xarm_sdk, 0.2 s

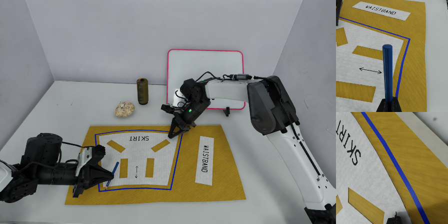R 393 -50 16, -23 62 -75, 57 -54 -62, 0. L 180 151 72, 20 -89 -42, -98 -22 0, 6. Camera -178 16 620, 76 -6 -65, -5 -100 4
right.set_servo_cartesian([393.3, -49.6, 16.1, -140.5, -13.4, 35.9])
right.set_gripper_position(0)
left.set_servo_cartesian([180.4, 150.8, 71.8, -180.0, -65.1, -77.4])
left.set_gripper_position(52)

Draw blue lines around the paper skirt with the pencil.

right.set_servo_cartesian([390.4, -53.5, 9.2, -141.4, -12.2, 36.1])
left.set_servo_cartesian([158.2, 179.1, 53.5, -188.6, -61.3, -72.5])
left.set_gripper_position(0)
